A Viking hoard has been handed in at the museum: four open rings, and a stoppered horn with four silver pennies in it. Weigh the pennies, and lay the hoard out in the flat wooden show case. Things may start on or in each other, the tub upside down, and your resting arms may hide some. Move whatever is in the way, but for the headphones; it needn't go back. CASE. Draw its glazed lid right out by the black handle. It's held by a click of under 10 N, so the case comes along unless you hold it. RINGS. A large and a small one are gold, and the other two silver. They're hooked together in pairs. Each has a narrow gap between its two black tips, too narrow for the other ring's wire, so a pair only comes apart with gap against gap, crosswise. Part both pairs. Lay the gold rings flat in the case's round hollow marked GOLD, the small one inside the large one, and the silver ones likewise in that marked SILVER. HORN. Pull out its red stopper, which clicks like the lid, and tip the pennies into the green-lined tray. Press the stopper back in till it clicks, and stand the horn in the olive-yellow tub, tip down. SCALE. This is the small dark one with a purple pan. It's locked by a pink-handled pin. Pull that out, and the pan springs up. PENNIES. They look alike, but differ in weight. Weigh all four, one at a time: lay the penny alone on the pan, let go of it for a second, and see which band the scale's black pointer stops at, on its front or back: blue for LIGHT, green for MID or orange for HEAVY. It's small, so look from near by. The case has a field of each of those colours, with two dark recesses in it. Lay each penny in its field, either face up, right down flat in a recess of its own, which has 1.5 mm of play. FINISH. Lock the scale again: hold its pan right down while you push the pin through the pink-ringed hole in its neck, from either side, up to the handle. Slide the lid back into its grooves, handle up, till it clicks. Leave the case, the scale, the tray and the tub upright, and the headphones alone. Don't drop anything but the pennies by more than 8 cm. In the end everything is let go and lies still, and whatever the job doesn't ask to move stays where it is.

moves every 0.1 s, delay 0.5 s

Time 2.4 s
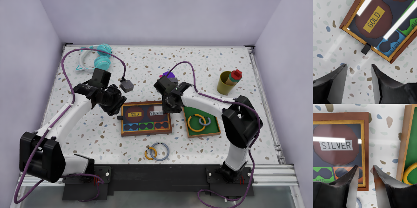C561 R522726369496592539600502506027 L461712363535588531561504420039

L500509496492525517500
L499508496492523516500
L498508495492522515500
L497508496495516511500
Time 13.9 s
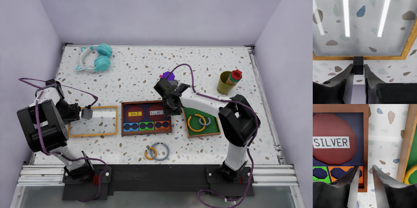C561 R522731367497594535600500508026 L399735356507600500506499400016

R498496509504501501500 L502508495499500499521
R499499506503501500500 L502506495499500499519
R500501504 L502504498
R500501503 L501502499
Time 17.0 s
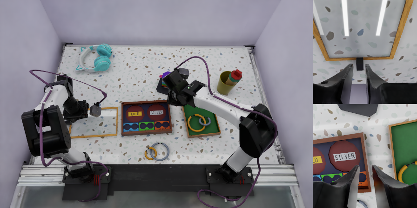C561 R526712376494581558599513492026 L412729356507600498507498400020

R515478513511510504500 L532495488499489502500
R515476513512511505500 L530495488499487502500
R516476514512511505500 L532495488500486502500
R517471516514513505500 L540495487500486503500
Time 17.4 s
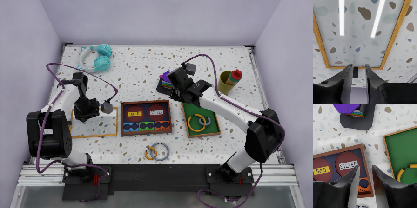C561 R529704380497574567597519484023 L423727356507600498517497401020

R515476512511510504500 L532495490500489503500
R513475510512511504500 L530496492500487503500
R512474509513511505500 L531496494501486503500
R512469509515512506500 L540496494501486503500
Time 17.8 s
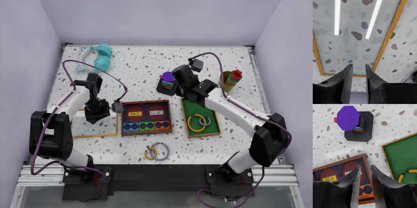C561 R532697384499568573595524479021 L434727354507600497523496403020

R510474507512510505500 L533494498502489502500
R509475504513510506500 L533492501503487502500
R508477501513511506500 L535492501503486502500
R508474499514512506500 L543493499502486502500
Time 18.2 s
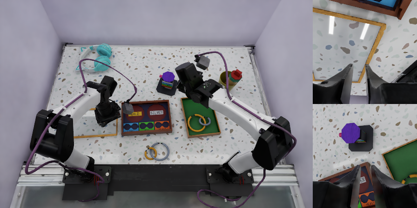C561 R535690387504560580591531473021 L446727349506600495532494405020

R507479498511510505500 L535494499502489502500
R505477493510502504500 L533494497503488502500
R504476488508494503500 L535493495503487502500
R503471483508488502500 L544493493503486502500
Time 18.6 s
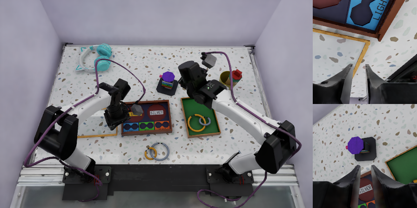C561 R538683389509551586586539468021 L457727346505600493539492408020

R500476486506488501500 L535493496503489501500
R493481480505485500500 L533494493503488501500
R487488474503483499500 L533493490503487501500
R484489466503480498500 L542493487503487501500
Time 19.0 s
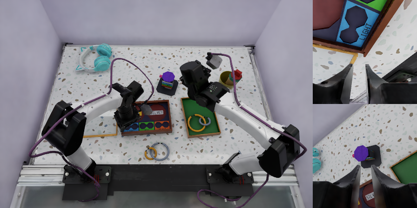C561 R540677389513543589582546466021 L466727344504600493545492411020

R486490472503483499500 L534493490503490501500
R487490469503483498500 L532494488502489501500
R487493467502483497500 L532494486502488502500
R483493460502480497500 L539493481502487501500
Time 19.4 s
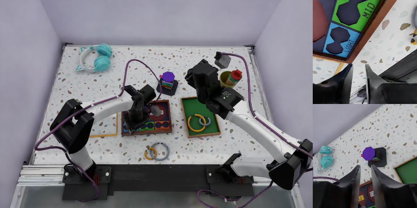C561 R541666383503535593582553477021 L478727341503600493554492416020

R487496467502483497500 L532494484502490501500
R489496467502483496500 L531493483502489501500
R488497466502483495500 L532493482502488501500
R485497462502481495500 L536493480502488500500
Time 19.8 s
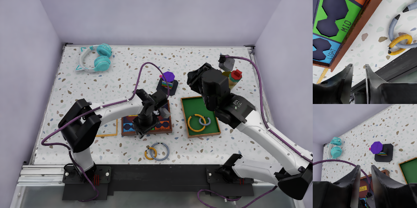C561 R539660376491530595582556490021 L488727336503600493558492419020

R487498468502484496500 L531494481502491500500
R490497472502486496500 L527494483502491500500
R491499476501488496500 L524494487502491500500
R490499478501488495500 L523494488502492500500
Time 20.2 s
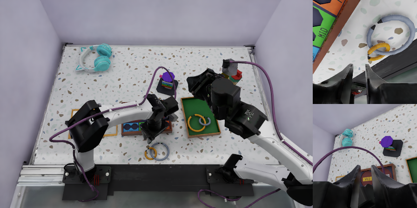C561 R537653366477524594581558505021 L497727330502600492564493424020

R492497480502489496500 L521494488502493500500
R493494483502491497500 L517494490502494500500
R494493485502491498500 L515494493502495500500
R494492487502492499500 L513494494502495500500
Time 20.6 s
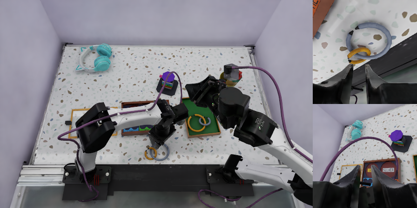C561 R533649355463521590580557519021 L506727324502600492571493430020

R495493488502493499500 L513494494502496499500
R494492487502493499500 L513494494502496499500
R494492487502493499500 L513493494502497499500
R496493490502494499500 L512494495502498499500
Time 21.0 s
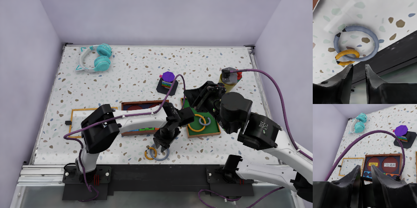C561 R532649351457521588579556525021 L511727321502600492574493433020

R498495494502496499500 L509494497
R498496496502497499500 L507494498
R497497496502497498500 L506494499
R497498496501497498500 L506494499
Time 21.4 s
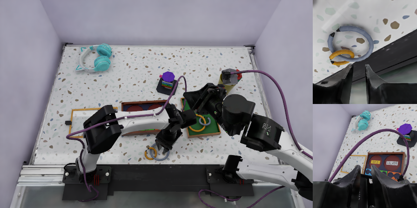C561 R531648348453521586578556529021 L513727319501600492576494436020

R497498497501497498500 L506494499
R498497498 L506495500
R498498499 L503497500
R498499498
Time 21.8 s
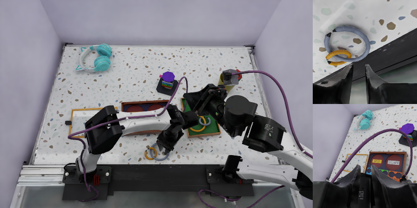C561 R530646346451520585577556531021 L514727318501600492577494437020

R499500498 L499500502
hold
hold
R496493487502494501500 L503508499500499500500
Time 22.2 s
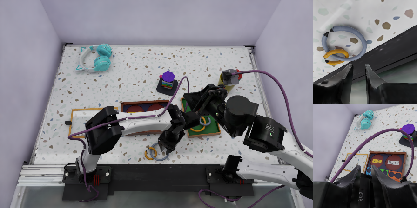C561 R530646346450519585577555533021 L516726318503600492577493437020

R493485474503490502500 L507516496
R491479463505485502500 L509524493500498500500
R496482473504490502500 L509521495
R500483477504492502500 L506514497
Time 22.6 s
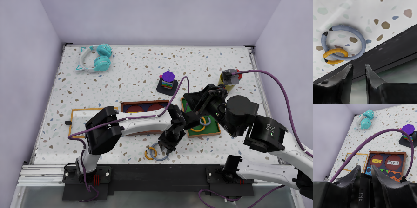C561 R530645345450519584577554534021 L516725317503600492578493437020

R499485477504493500500 L502508500
R497482470505490500500 L500506500
R498487478504493500500 L499506500
R499488481504495500500 L498506500
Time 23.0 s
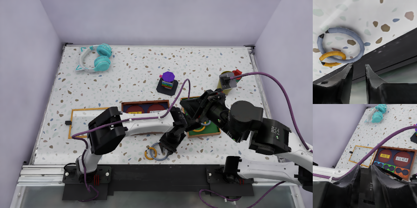C561 R526641336437516576570555546021 L517729316501600492578494438020

R498488479505494500500 L498505500
R496482470505491500500 L499503501
R497486480504494500500
R496487482505495500500
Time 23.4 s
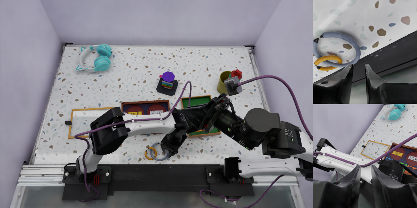C561 R524634325425510566559555559021 L519730316502600492579494439020

R494489480505495499500
R492483470506491500500
R493485479504494500500
R494486482505495501500
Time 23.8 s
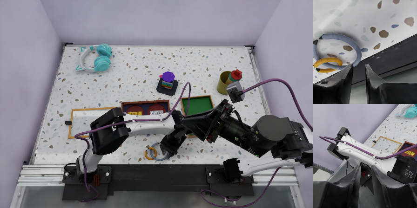C561 R523628314416506554549554569021 L518732316502600492579494439020

R493484479505494501500
R492479470505490503500
R492482477504493503500
R491483477504493502500
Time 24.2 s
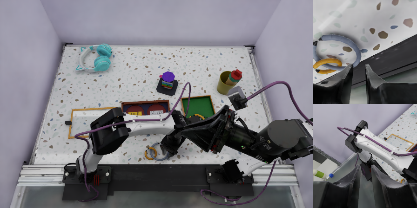C561 R521623304410503543539551577021 L519732316502600493579494439020

R491481475504492502500
R491475466504488503500
R492483475503492503500
R491485473504491503500
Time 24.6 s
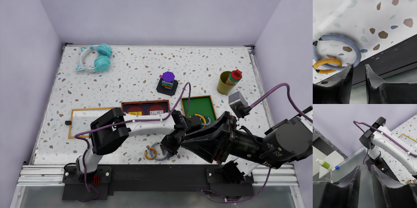C561 R520619297406501534530547583021 L518732316502600493579494439020

R491483470505489503500
R491477463505485504500
R488480456506481504500
R486487453507477504500
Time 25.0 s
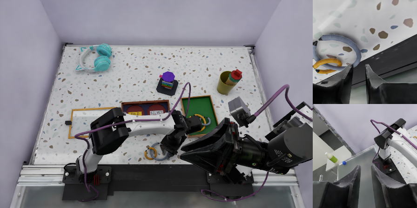C561 R517612287402498521518544588021 L518732316502600493579494439020

R487504454508483500500
R488515455509489497500
R490520462508495495500
R491530474508500494500
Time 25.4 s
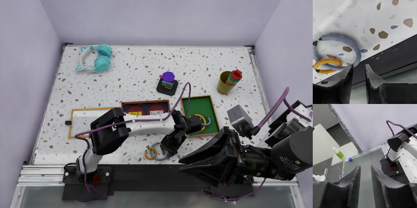C561 R515607278401495510507540592021 L518732316502600493579494439020

R491537489507506494500
R491546495508509493500
R492539497506508494500
R492538498506509495500
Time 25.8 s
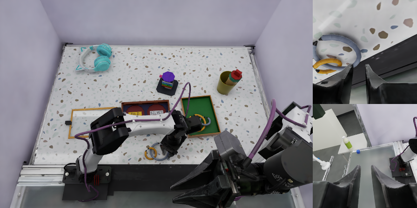C561 R510609263400498492492531595021 L518732316502600493579494439020

R492540498505509495500
R491549495506509494500
R492542496505508494500
R492541495504509495500
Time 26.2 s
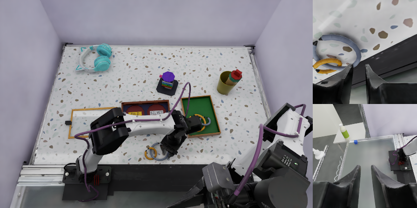C561 R509620256401506491493522597021 L519732316502600493579494439020

R492542495504509495500
R492550495505510494500
R493543496504509495500
R493543497504509495500
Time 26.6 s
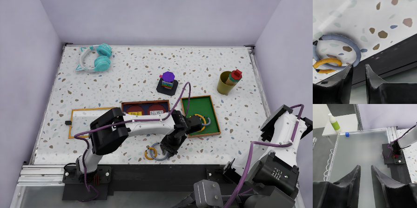C561 R507632254401513497498514599021 L519732316502600493579494439020

R493543497504509495500
R493549497505510494500
R494543497505509495500
R495545498505509495500
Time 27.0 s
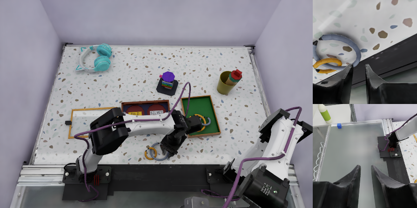C561 R506642252402518501503508600021 L519732316502600493579494439020

R496546499506510495500
R495552500507510494500
R496546501507509495500
R497547502508509495500
